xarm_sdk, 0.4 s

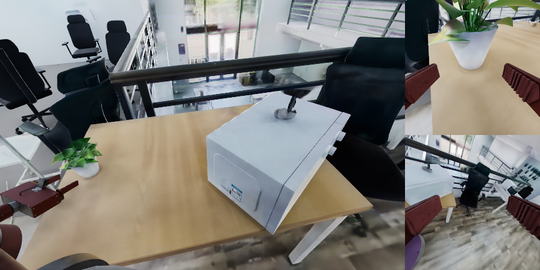R 223 -477 626, 91 1 -40, 20 -89 41, 92. L 269 733 60, 92 6 -38, 6 -100 0, 92. Base. Head 23 40. Camera 96 21 646, 70 32 -64, 39 -92 -4
right.set_servo_cartesian([222.8, -477.5, 626.0, 134.2, -54.6, 52.5])
right.set_gripper_position(850)
left.set_servo_cartesian([269.4, 733.2, 59.7, 179.6, -67.8, 3.9])
left.set_gripper_position(850)
base.move(0.0, 0.0, 0.0)
head.move(22.8, 40.0)

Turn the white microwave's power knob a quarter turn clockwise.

right.set_servo_cartesian([222.8, -477.5, 626.0, 134.1, -54.6, 52.6])
left.set_servo_cartesian([241.7, 730.4, 86.6, 178.8, -67.6, 4.6])
head.move(22.8, 39.9)
